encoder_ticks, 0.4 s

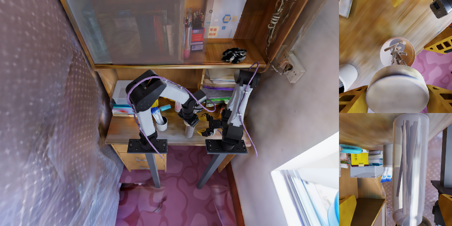R joints -15 137 29 -1 -69 69, 184 -99 106, 13 93 -34, -99 14 0, 89. L joints -57 89 44 -34 -2 -11, 154 -18 198, 14 -14 -98, -72 -69 0, 56. Camera -364 90 965, 60 0 -80, 1 -100 0
1876,3603,2374,2033,1267,2839,89,1396,3060,2546,1663,2020,1921,56

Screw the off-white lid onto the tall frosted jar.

1948,3618,2399,2035,1266,2850,91,1397,3066,2546,1664,2023,1921,45
